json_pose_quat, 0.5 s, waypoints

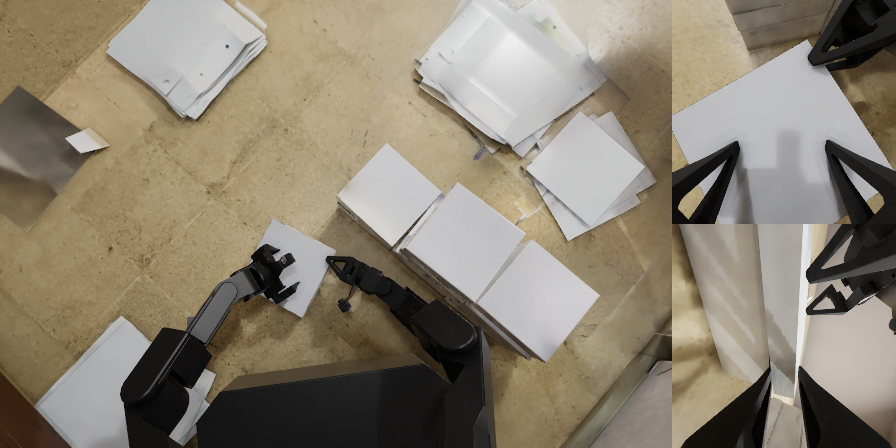R 465 -62 92, 56 77 -31, 13 29 95, 29. L 463 63 101, 21 -54 -82, -92 -40 3, 99. Camera 386 -62 1416, 13 -2 -99, -14 -99 0
{"right": {"position": [0.465, -0.062, 0.092], "rotation": [0.201, 0.227, 0.778, 0.551], "gripper": 0.029}, "left": {"position": [0.463, 0.063, 0.101], "rotation": [0.177, 0.800, -0.518, 0.247], "gripper": 0.099}}

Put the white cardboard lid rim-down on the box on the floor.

{"right": {"position": [0.450, -0.081, 0.108], "rotation": [0.200, 0.234, 0.778, 0.548], "gripper": 0.060}, "left": {"position": [0.464, 0.061, 0.100], "rotation": [0.173, 0.800, -0.519, 0.248], "gripper": 0.100}}
